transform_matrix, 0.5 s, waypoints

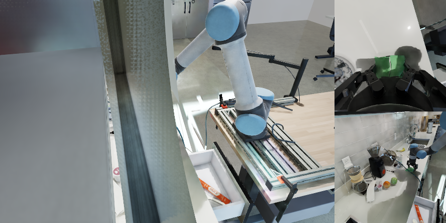R 492 -264 32, 2 -1 -100, -92 39 -2, 78. Camera 631 762 774, -19 -79 -58, -97 24 0
matrix: -0.390 -0.921 0.024 0.492 -0.921 0.390 -0.006 -0.264 -0.004 -0.025 -1.000 0.032; gripper: 0.078

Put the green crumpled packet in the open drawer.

matrix: -0.390 -0.921 0.031 0.490 -0.921 0.389 -0.009 -0.270 -0.004 -0.032 -0.999 0.045
